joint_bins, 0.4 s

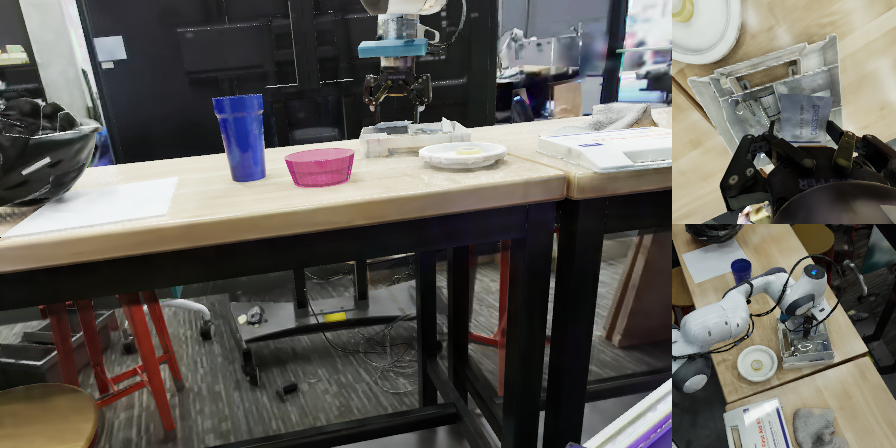R joints -5 35 -3 -72 5 109 44, 737 -79 56, 4 4 -100, 80 60 6, 88. Camera -78 578 173, 82 -48 -32, -53 -85 -8

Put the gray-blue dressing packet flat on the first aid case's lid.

129 131 128 129 128 129 129 255
